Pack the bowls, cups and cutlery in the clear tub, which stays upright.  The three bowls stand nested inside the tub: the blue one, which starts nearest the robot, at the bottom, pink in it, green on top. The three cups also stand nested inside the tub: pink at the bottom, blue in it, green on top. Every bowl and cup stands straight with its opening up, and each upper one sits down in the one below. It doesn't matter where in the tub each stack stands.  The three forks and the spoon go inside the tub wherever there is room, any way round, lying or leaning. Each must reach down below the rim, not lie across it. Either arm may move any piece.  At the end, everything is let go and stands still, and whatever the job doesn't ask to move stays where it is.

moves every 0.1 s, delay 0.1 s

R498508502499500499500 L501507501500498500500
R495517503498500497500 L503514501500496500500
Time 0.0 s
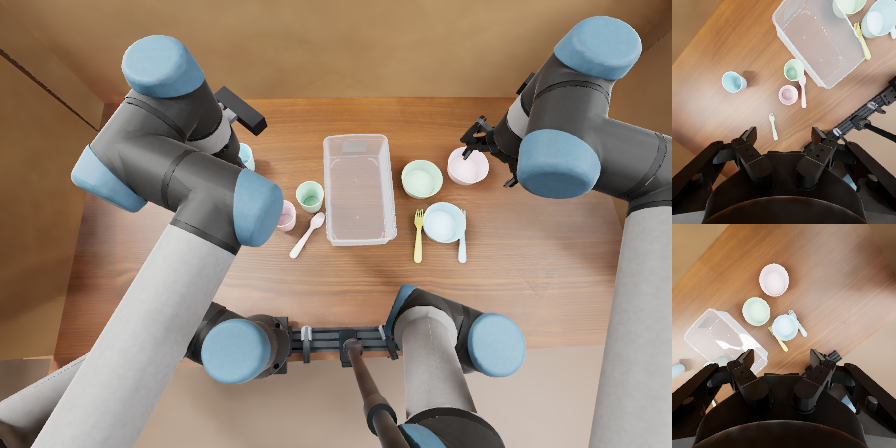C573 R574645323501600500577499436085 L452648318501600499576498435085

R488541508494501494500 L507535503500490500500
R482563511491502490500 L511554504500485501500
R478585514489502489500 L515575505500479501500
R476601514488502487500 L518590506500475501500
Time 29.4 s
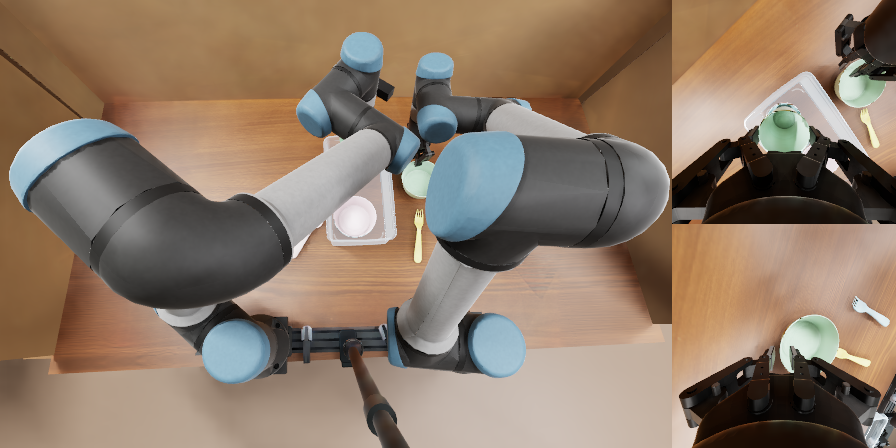C573 R559715367506597478527477407024 L511691367499600500581500441073

R500507499500499500476 L499531499
R500503499500499500476 L499527499
R500500499500499500476 L499520498
R500498499 L499514498
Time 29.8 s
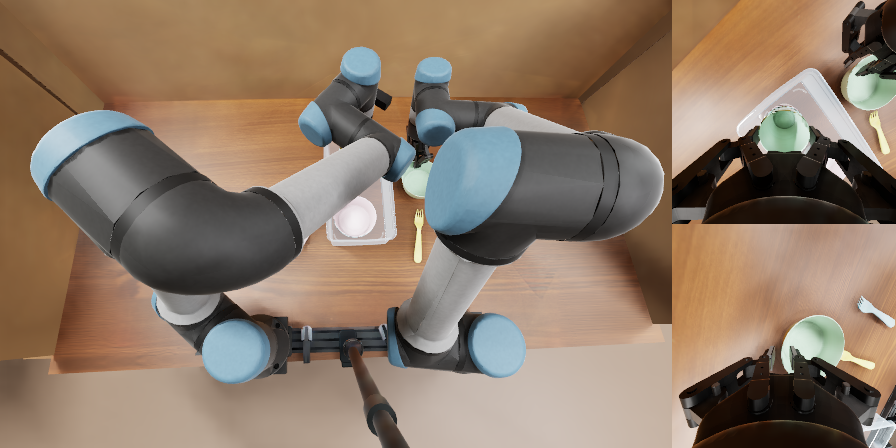C573 R559718367506597478528477407018 L511699367499600500581500441073

R500491500500500500488 L499508498500500500514
R500484500 L499504499500500500512
R500463500 L499501499500500500512
R500444501 L499500499500500500512
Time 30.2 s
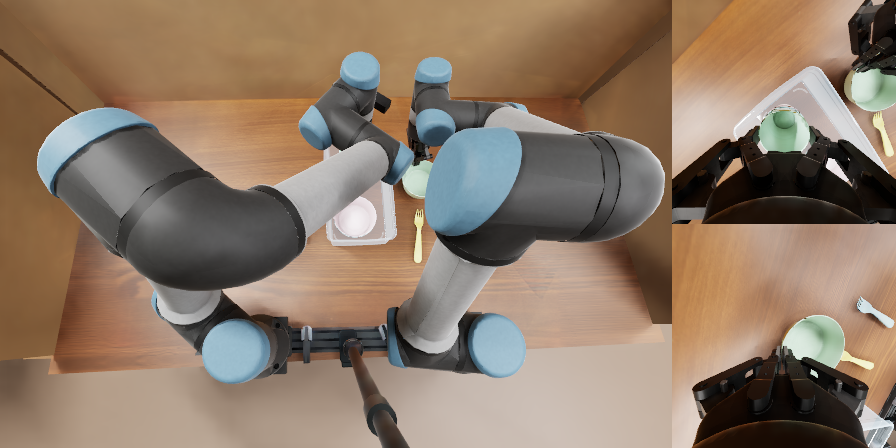C573 R559717367506597477528476407003 L511701367500600500581500441075

R499423501 L498491498500500500508
R498408501 L497483497
R487410494 L481474486
R477416487 L467467476500499500500
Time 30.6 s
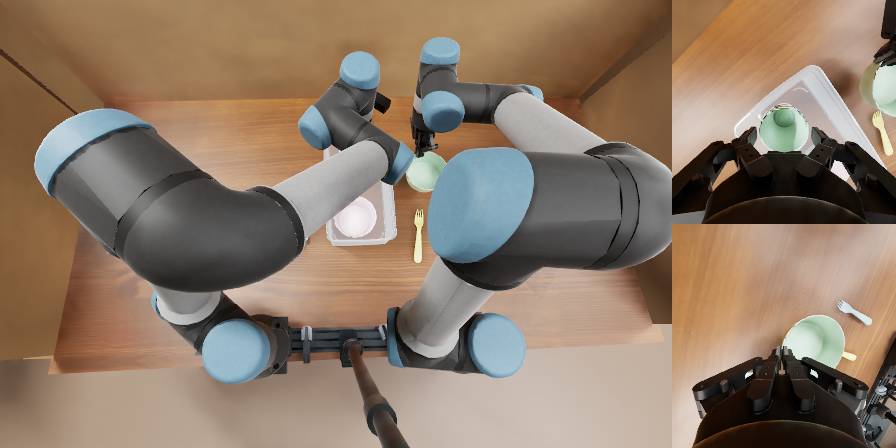C573 R559702367506597477528476407003 L511700366499600500581500441085

R456439474 L446477461
R439459464 L428490449500497500500
R425478455 L417505441
R416491449 L410516436500497500500
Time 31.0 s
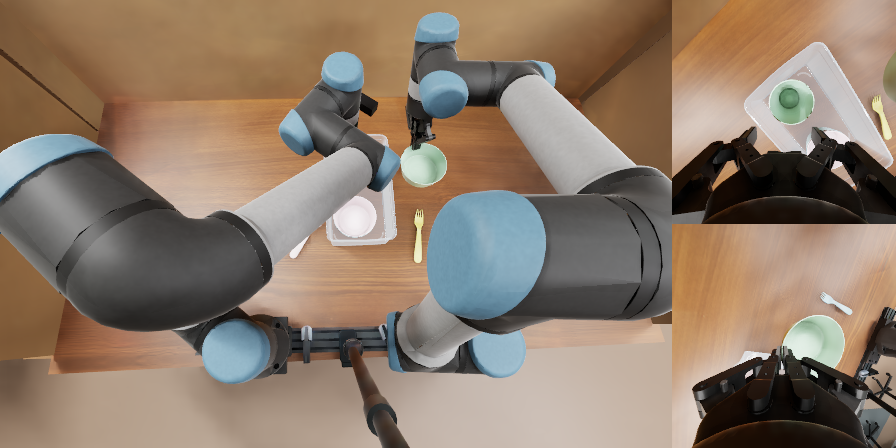C573 R550687362507597477528476407003 L500694358499600500581500442085

R411499445500501500497 L407522434500497500500
R409503443 L406526433500497499500
R413507446 L406527432501497499460
R418510448500502500497 L406528432501497499460
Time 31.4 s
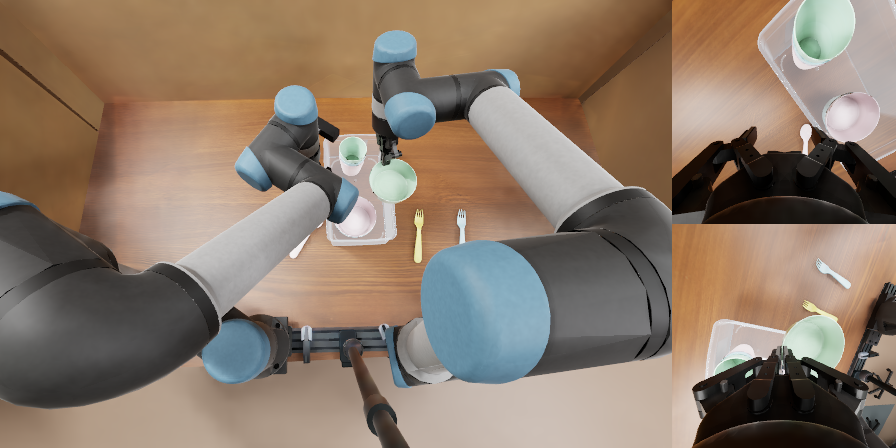C573 R529687349507597477528476407003 L478699343499600499583500444085

R436513460 L406529431501497500460
R453515470 L406529431500497500460
R471512481 L406529431500497500464
R484508489 L406529431500497500479
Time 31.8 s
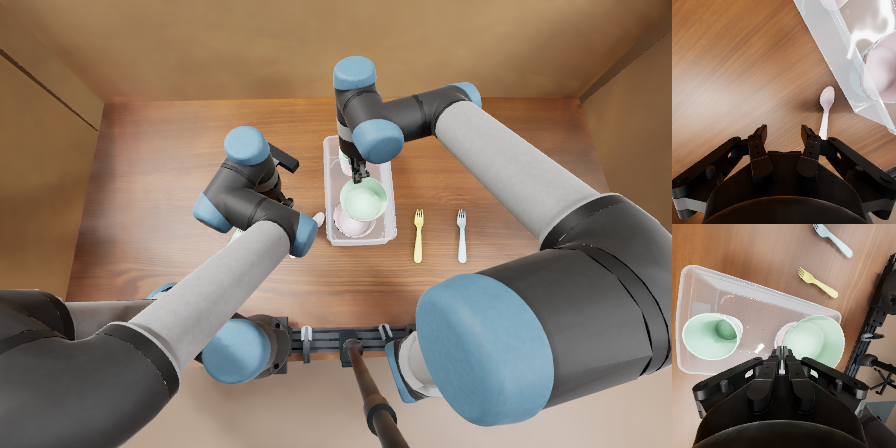C573 R512690339506597477527476407003 L455706327500600500584500445049

R492504494 L410528434500497500488
R496501497 L414527436500498500489
R498499498 L430522447
L444518457
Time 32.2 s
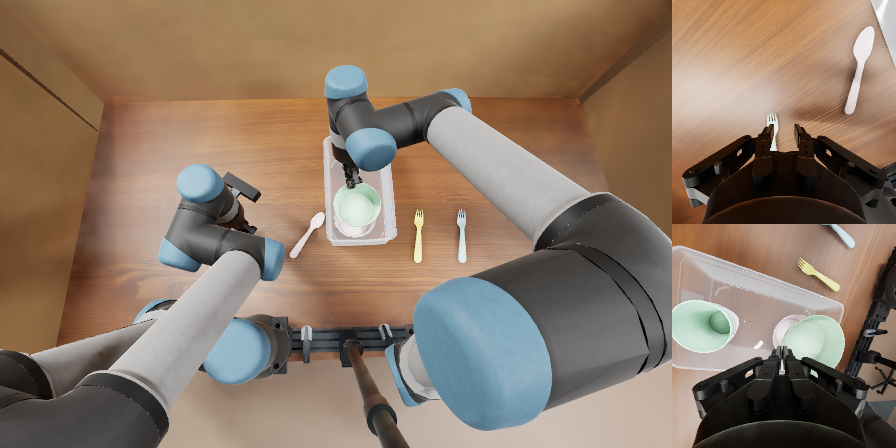C573 R509692337506597477526476406003 L434713311500600499585500447033

L463511471
R501498501 L478507483
R501498501 L488503491
R501498501 L494501495
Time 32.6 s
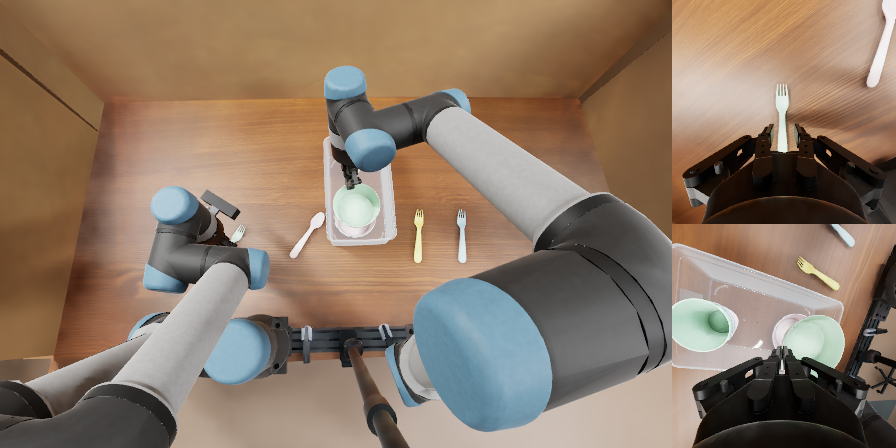C573 R509692337506597477526476406003 L423717303500600499585500448033

R501499501 L497500497
R501499502 L498500498
R501499502
hold
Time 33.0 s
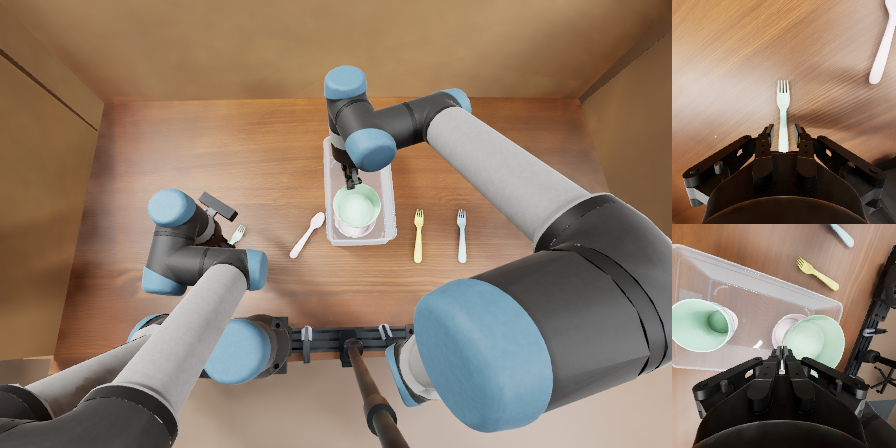C573 R509692337506597477526476406003 L422717302500600499585500448033

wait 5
R500509499 L500506500
R499518498 L499513500
R500534498 L499520500
R500549497 L499526500
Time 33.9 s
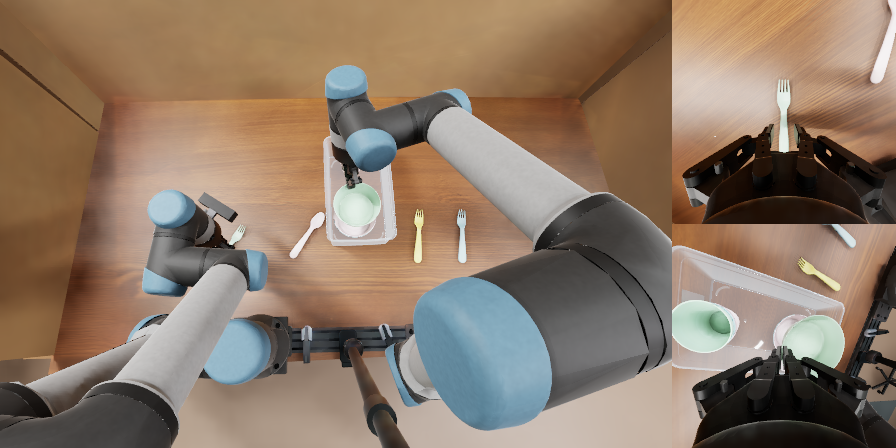C573 R509693337506597478526477406003 L422718302500600500585500448033

R500551497 L500526500
R500549497 L500525500
R500542497 L500518499
R500536497 L500512499
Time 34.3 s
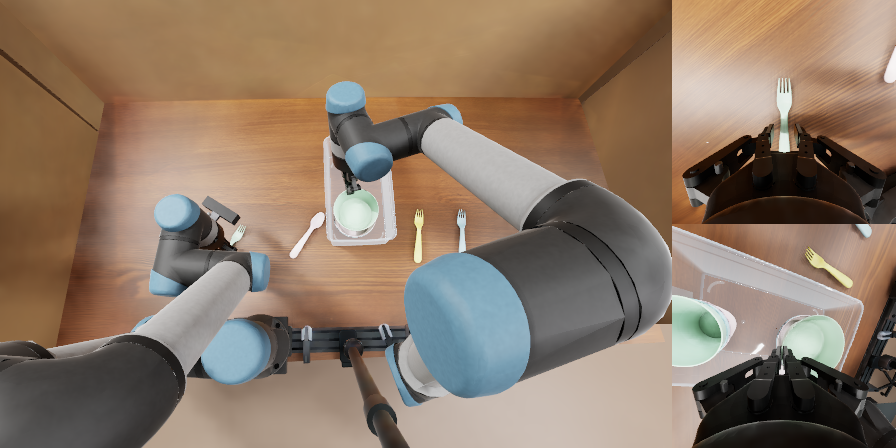C573 R509703338506597478526477406003 L422724302500600500585500448033

R500526497 L500506499500499500467
R500518497 L500502499500499500467
R500511496499500500521 L500500500500499500467
R500506496499500500521 L500498500
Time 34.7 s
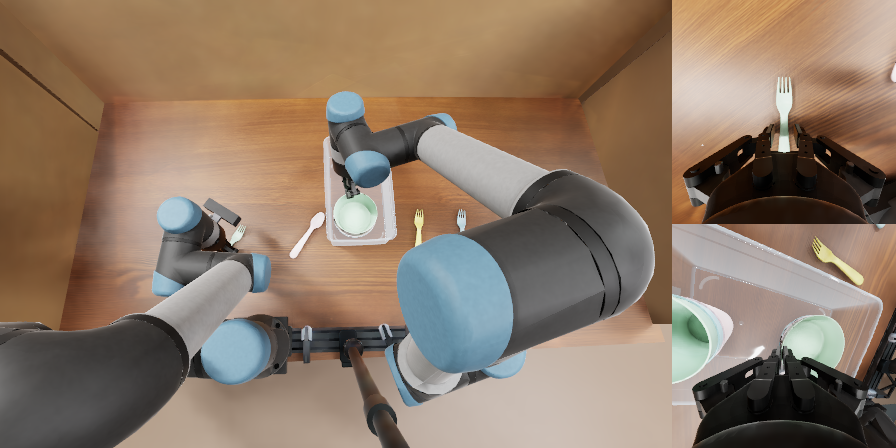C573 R509709338506597478526477406003 L422726302500600500585500448024

R500503497499500500521 L503491501500499499483
R500500497500500500521 L507483503500499499487
R502490498500498500511 L526470512501496496487
R504482498500496501500 L544460521501493494487
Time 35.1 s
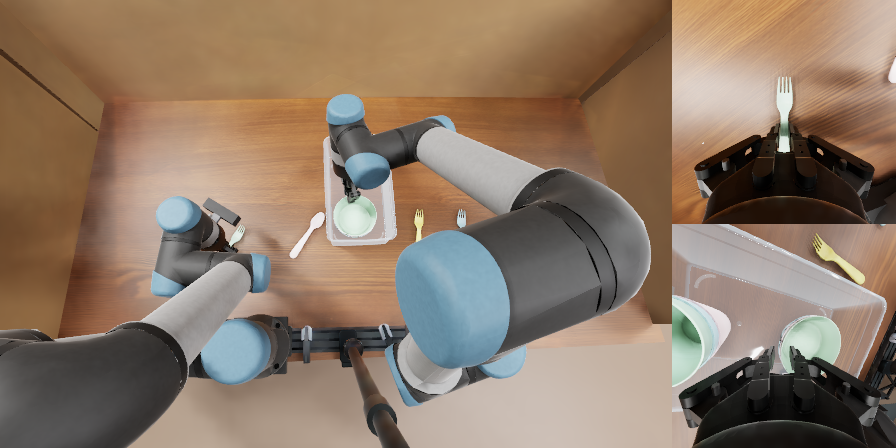C573 R509711337506597477526477406024 L423723302500600499586500449013

R519467494501481504500 L566455531501490491490
R534455491502466508500 L582453538501487489490
R552449488503449512500 L594453543501485487490
R565448484504437515500 L600454545501484486490
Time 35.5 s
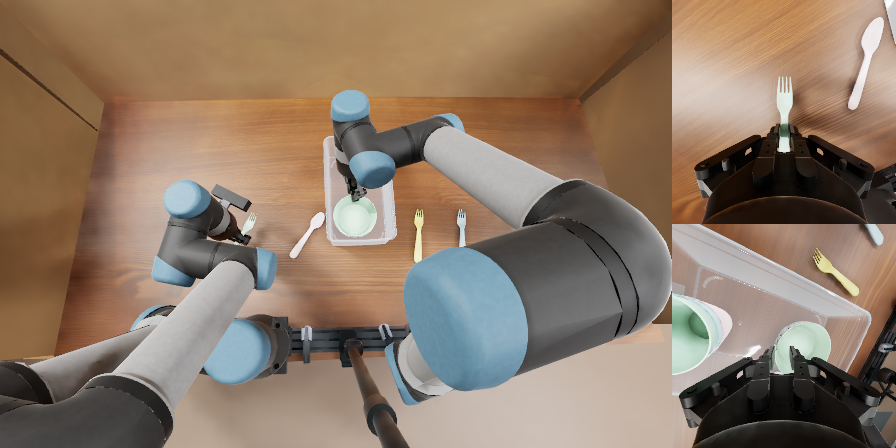C573 R514703336506598479544479413024 L438713310507600501590494457013

R573450481504429516500 L604455546501484486490
R577452480504425517500 L606455547502484485490
R578470473504429516509 L606456547502484485490
R580487468504434515509 L607456547501483485490
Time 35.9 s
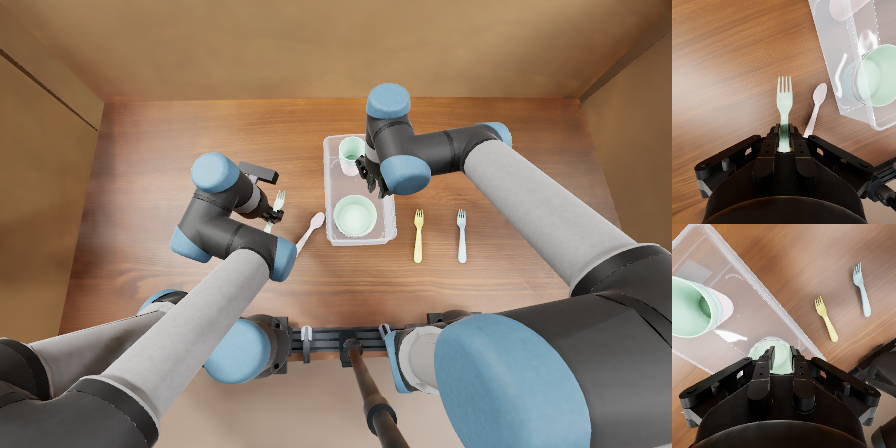C573 R528694333503599484581488442024 L459704320517598504594485468013

R576519459503449512509 L607456547501483485490
R571548452502463508509 L607457547501483485490
R562567450501477505500 L607457547501483485490
R553577450501488503500 L607457547501484485490
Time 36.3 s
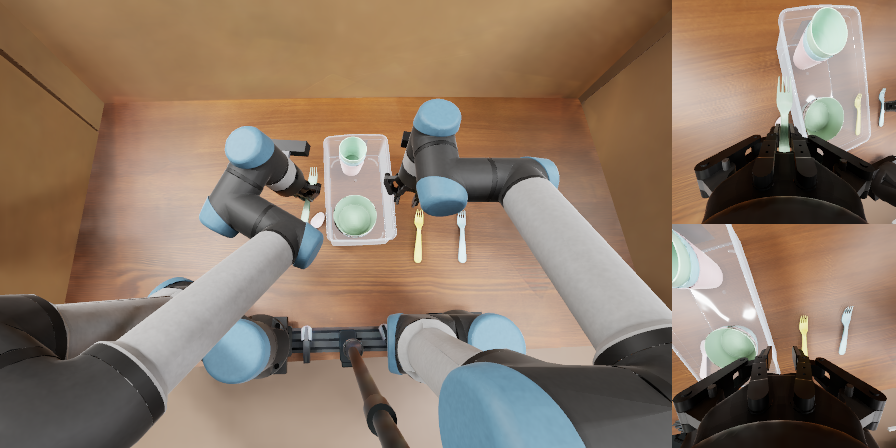C573 R548698323499599487599499484033 L488693333529595509595472483013

R540567459501494501500 L607464547501484486490
R530555467 L607472547501484486490
R519536478 L593498540501486488490
R511521486 L578522534501488489490
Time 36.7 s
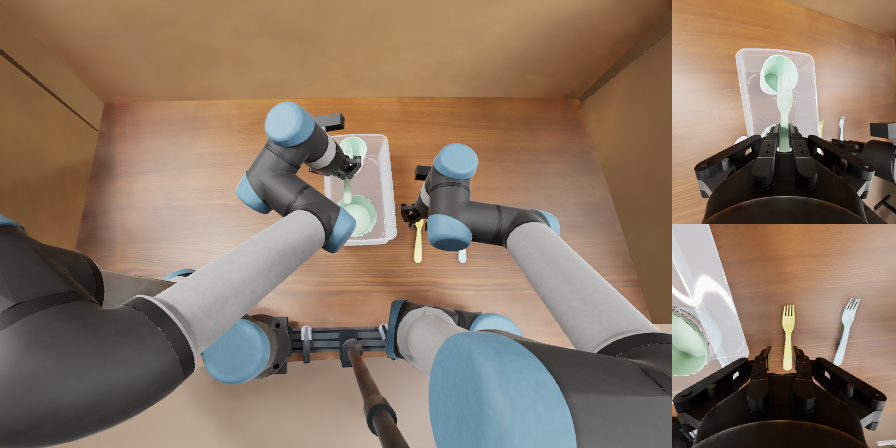C573 R557713315499599488599500489033 L509686343538592514593463494013

R506511492 L555534523501492492490
R503505496 L536539515501495495490
R502502498 L521530508500497497490
L511520504
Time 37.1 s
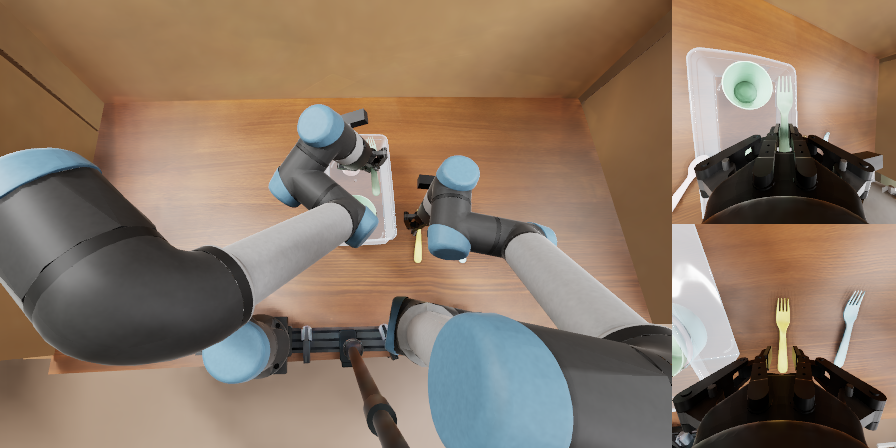C573 R559717312499599488599500490033 L524692349543589518590456501013

L505511501
L503505500
L502503499
hold
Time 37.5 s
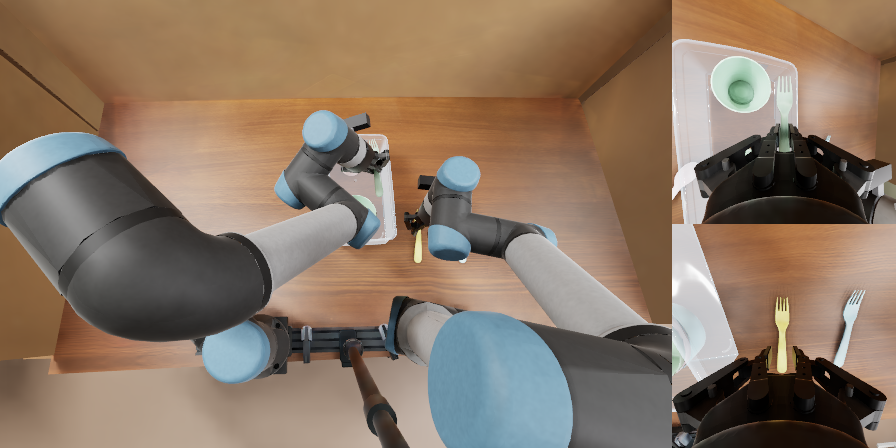C573 R559717312499599488599500490033 L526696350543588518589455503013

hold
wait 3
L500507501
L501515502500499500490
L501536502
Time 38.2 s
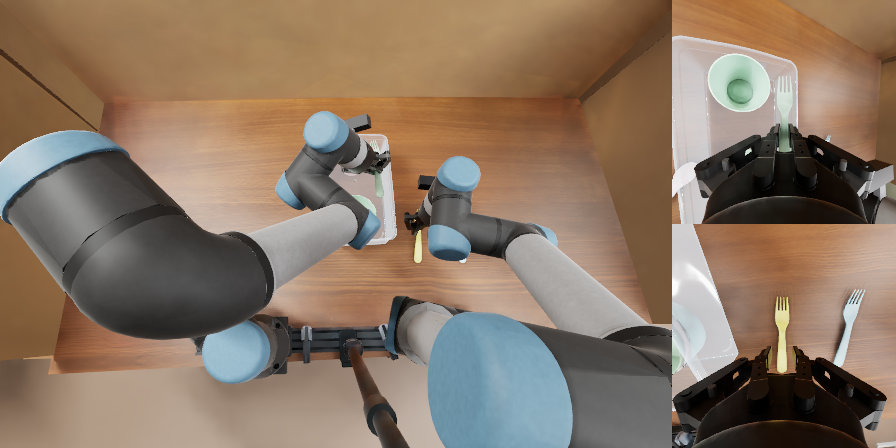C573 R559717312499599488599500490033 L526697350543588518589455503013

L500555502
R500506501 L500564501
R500512502 L499567501
R500519502 L499556500
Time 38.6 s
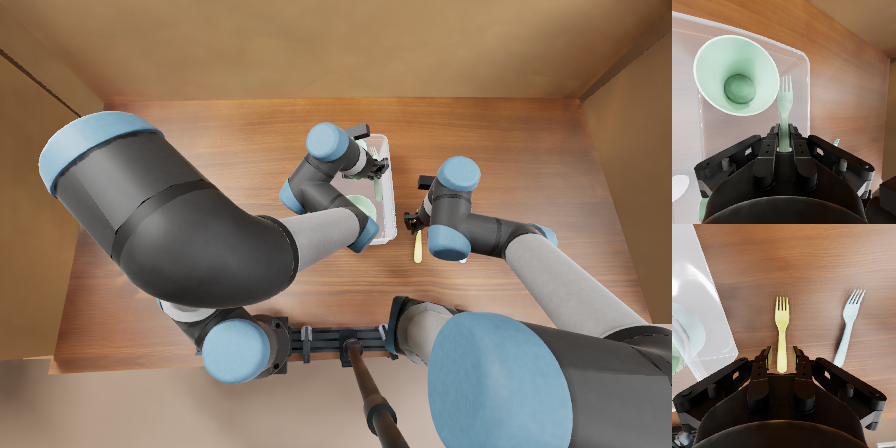C573 R559717312499599488599500490033 L527708350543588518589455503013

R500525501 L499545500
R500526499 L499530500
R500525499 L499518500
R499519498 L499509501501500500514
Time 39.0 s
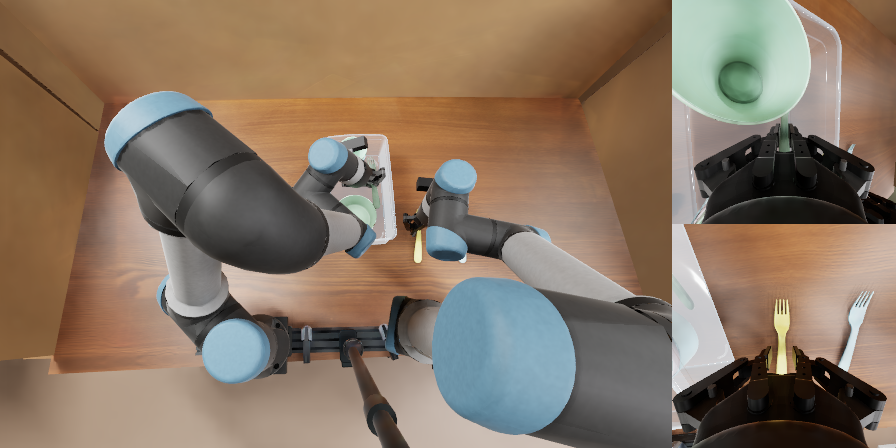C573 R559723313499599488599500490033 L527720350543588518589455503013

R499513498 L500503501501500500511
R499507498499501500467 L500500501501500500511
R500503498499501500467 L500498501500500500511
R500501498499501500467 L499490501
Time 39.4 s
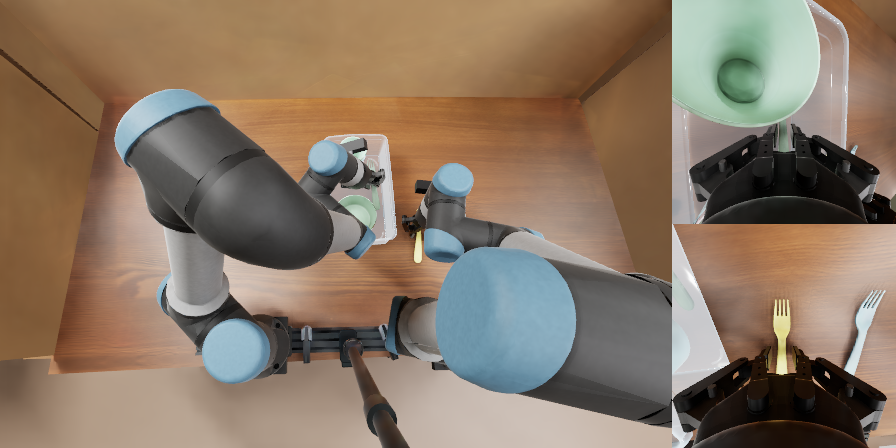C573 R559725313499599488599500489033 L527721350544588518589455503024

R500499498 L499481501
R497492501500500500479 L499456501
R494483504500500500487 L499434501
R486464514500500500487 L486424491502505504500
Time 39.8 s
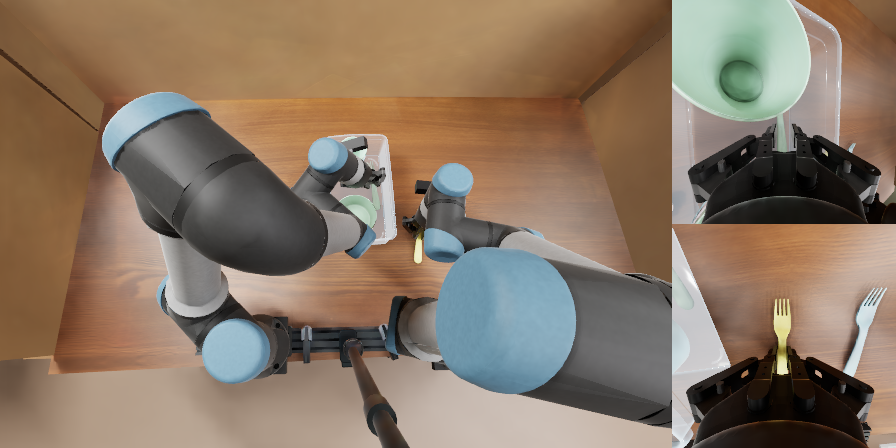C573 R559725312499599488599500489013 L526717350543588518590456503024

R480446522500500500487 L473420480503510507500
R472428530 L451436463504518513500
R467415535 L433452448505525518500
R461409540501499499490 L418469437505530522509
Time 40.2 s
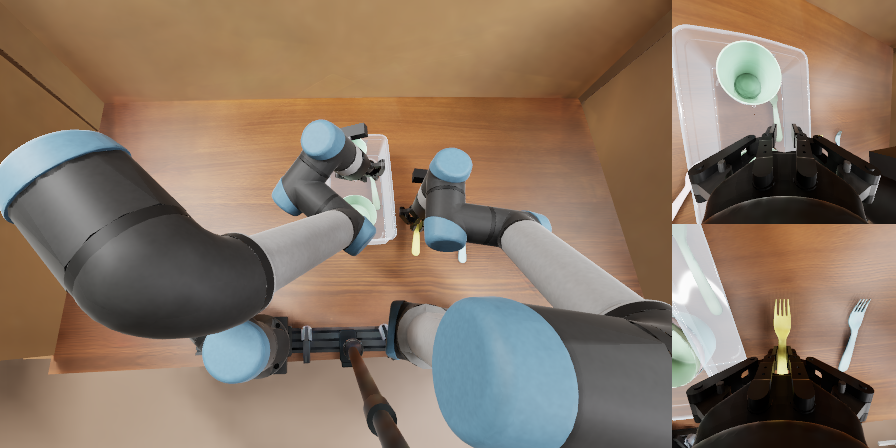C573 R555714317499599487599499489013 L521700345539591516592461496024

R457408544502497497490 L410480430506533524509
R449429554506492487490 L406487427506534525509
R443450563509488478490 L405491426506535526508
R440479568513484471490 L414509434505531523500
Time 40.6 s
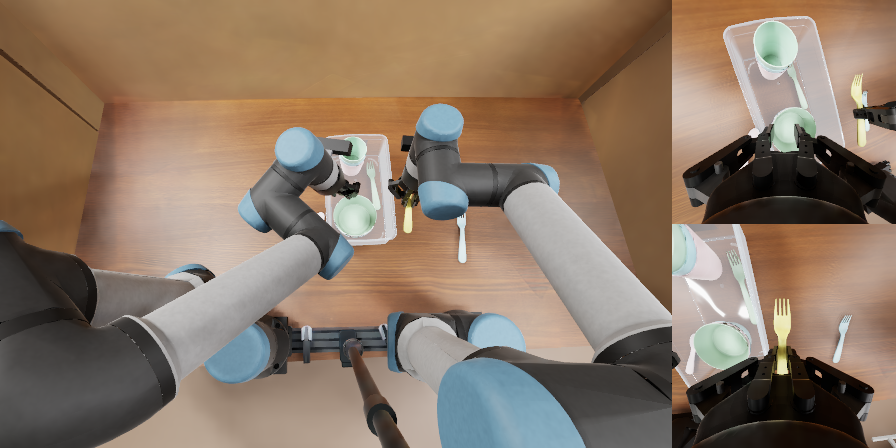C573 R545694328503599489600496491013 L501693329525596512593480470033

R439501570515481466490 L424526442505528521500
R449515557513484471490 L446551459503520515500
R460521543510487478490 L464571474502513510500
R474518527507492486490 L480569486501507505500
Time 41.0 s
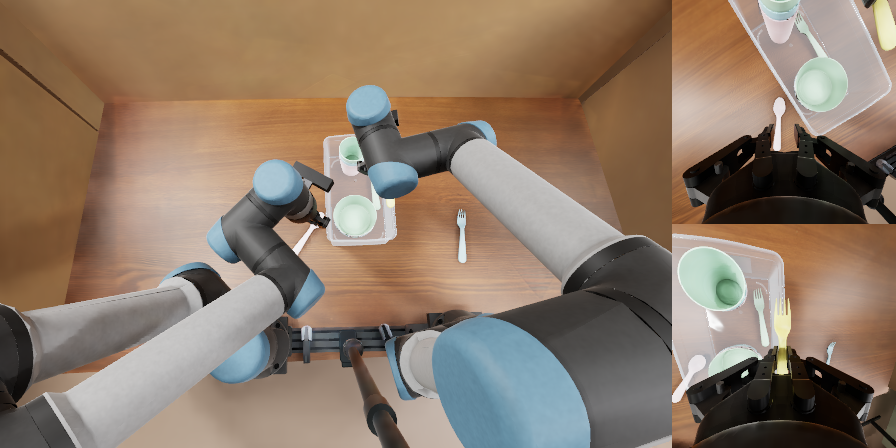C573 R532692343529596501596471503013 L482699315510599511586497448033

R485512516504495492490 L489561493501504502500
R492506509502497496490 L494542496
R496502505 L497525498
R498500503 L498513499
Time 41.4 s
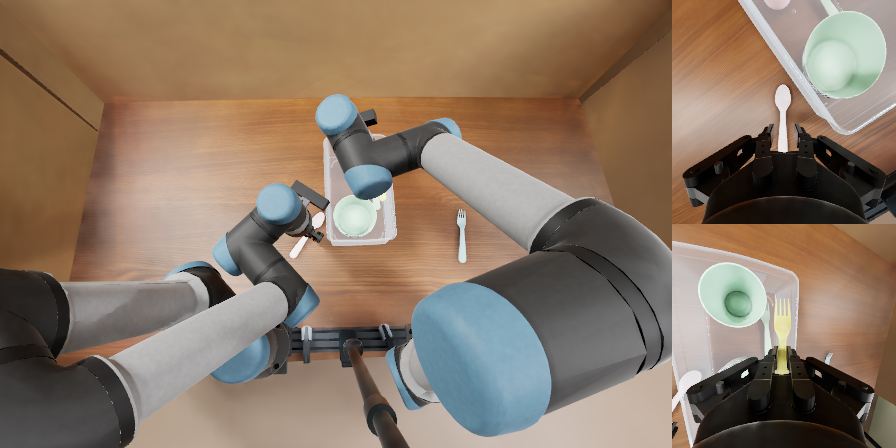C573 R527696348537592507592462507013 L479715312508599511583500444033

R499500502 L499506500
L499503501
hold
hold
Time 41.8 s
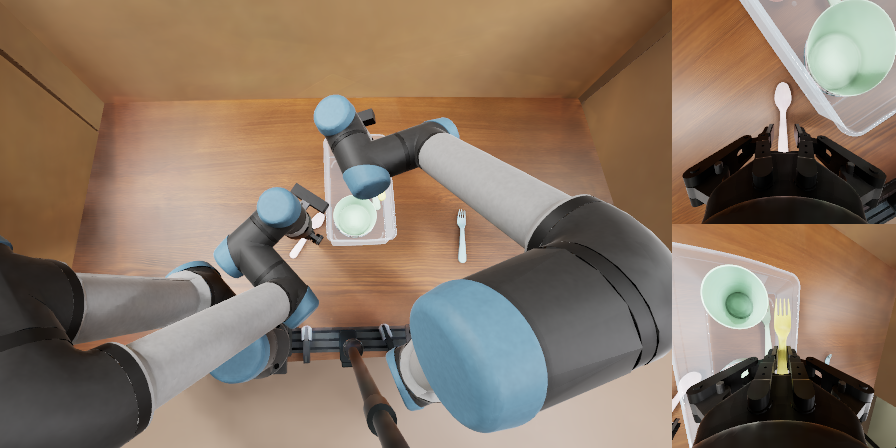C573 R527696349538592507592462507013 L479716312508599511583500444033

hold
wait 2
R500507500 L499505500
R499515500 L499512500
R500534499 L499519500
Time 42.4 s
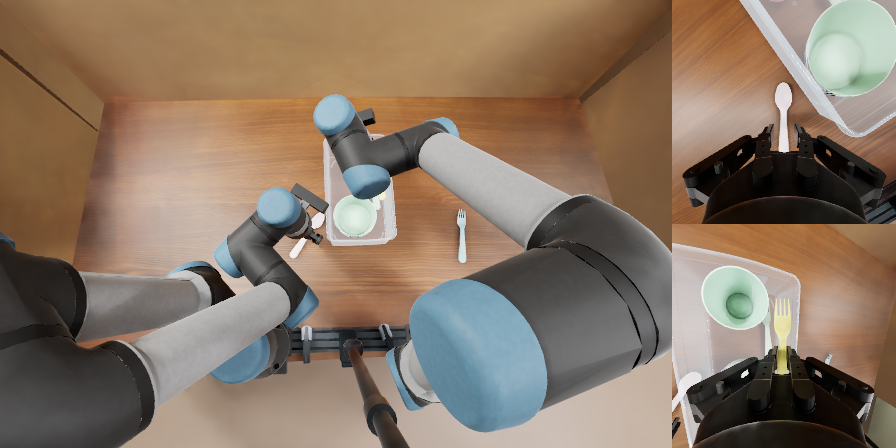C573 R527697349538592508592462507013 L478717312508599511583500444033

R500552499 L499525499
R500560498 L499525499
R500562497 L500524499
R501553497 L500517499
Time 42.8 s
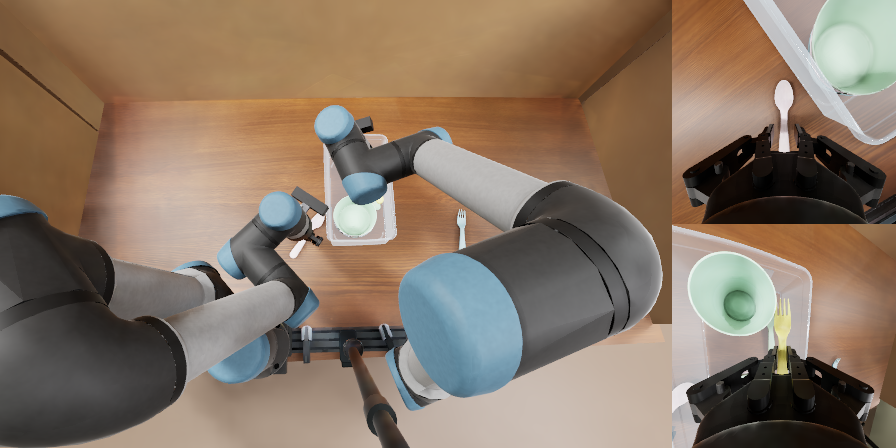C573 R527706349537592508592462507013 L478722312508599511583500444033

R501543497 L500511500
R501529496 L500505500500499500467
R501518497 L500502500500499500467
R501510497500501500514 L500499500500499500467
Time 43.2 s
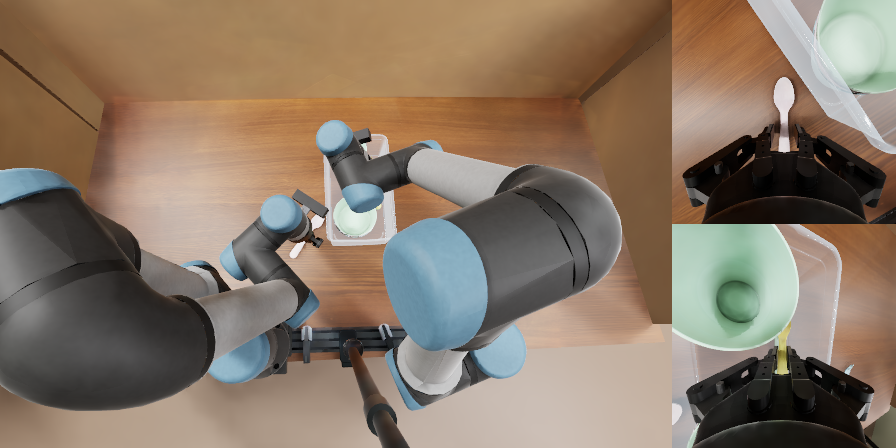C573 R527717349537592508592462507013 L478725312508599512583500444032

R501505497500501500511 L500498499500499500469
R501502497500501500511 L496496499500500500484
R501501497500500500511 L492493499500500500487
R501493497499500500506 L492487499500500500487
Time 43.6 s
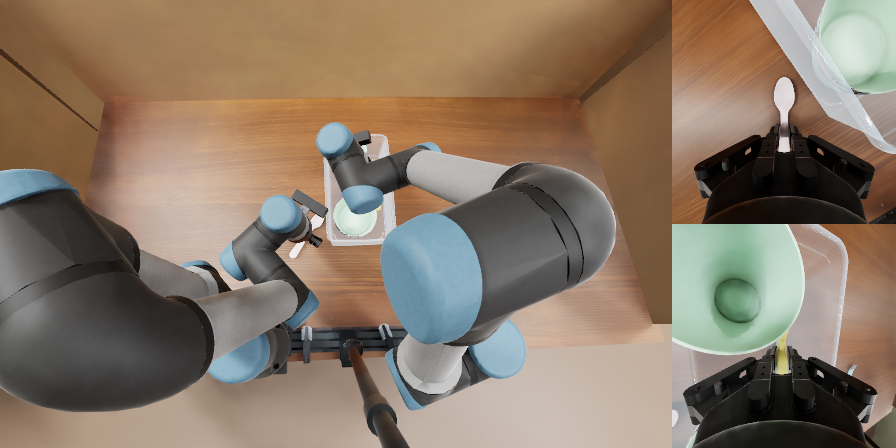C573 R527718349537592508592462507021 L478725312508599512583500445014

R501485497 L492480499500500500487
R500464498 L492461499
R500444499 L491443500
R504428498 L491423501
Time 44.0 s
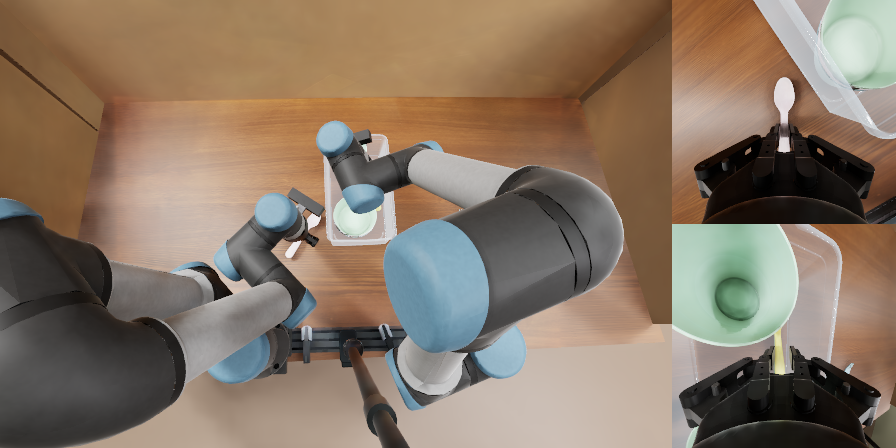C573 R527715349537592507592462507024 L475720312507599511583500445014

R509418496500501502500 L490408502
R526432489500503506500 L503409510500496496490
R542449482499504510500 L515414518500492492490
R562476473499506514500 L538434532500486487490
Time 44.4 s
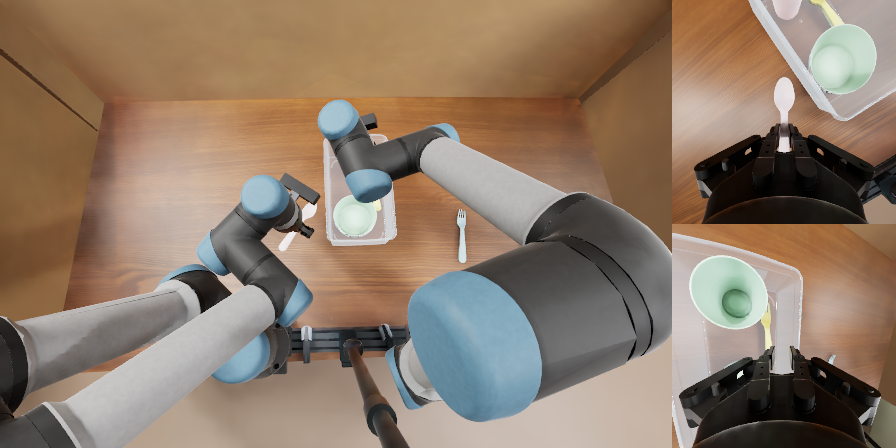C573 R529698348536593507593464506024 L474702313508599511584500446014

R576499466498508518500 L558452544500481483490
R586515461498509520509 L574468554501477479490
R591524458498510522509 L584479561501475477490
R593529456498509521509 L589485564501474476490
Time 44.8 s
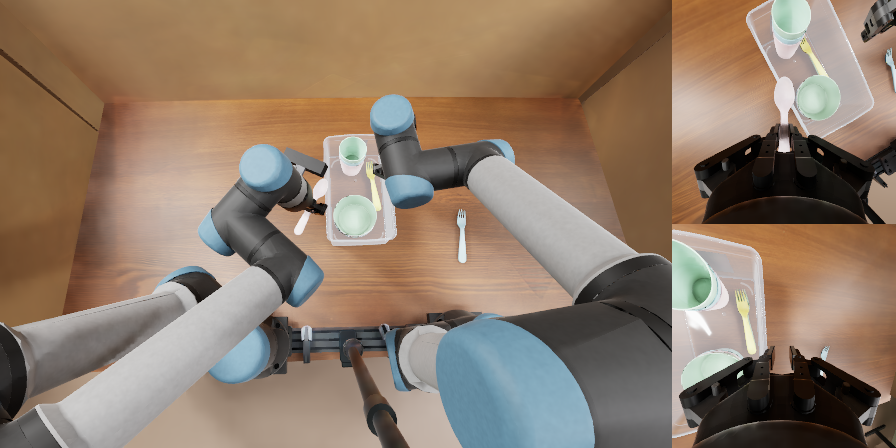C573 R546695341523597503597477501024 L486689322518597514590489458014

R593532454498509521509 L592488566500474476490
R588537449499507517500 L592492566500474476490
R584541444499506514500 L592495565500474476490
R574543441500504509500 L579511555500478479490
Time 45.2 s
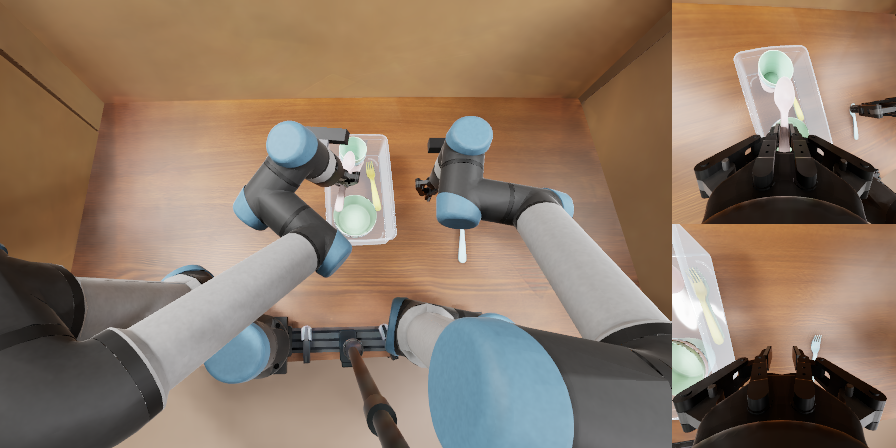C573 R572704329505600500600495494033 L509686340535591521593469481014

R566543440500503505500 L567526546500481482490
R551536449500502503500 L547533531500487488490
R538529458 L531535520500492492490
R524520472 L518526511500496495490
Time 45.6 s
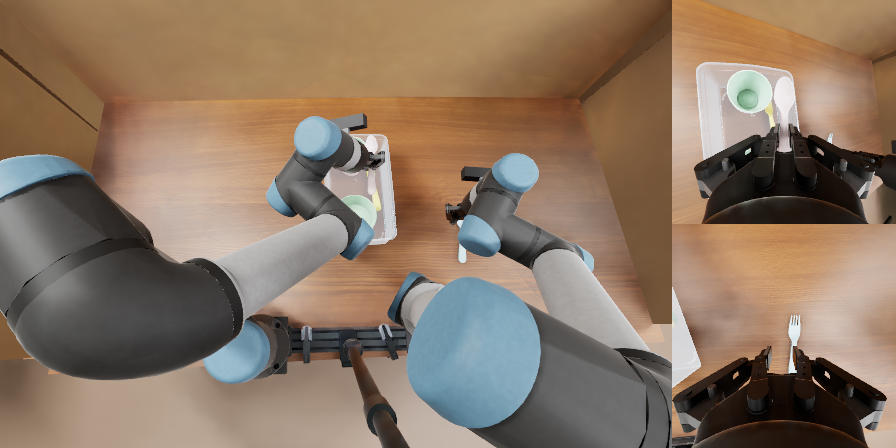C573 R587713316500600500600500491033 L524692350543586527590457495014

R513512483 L510517505500498497490
R507507490 L506509502
R503503495 L504504500
R501502497 L503502499
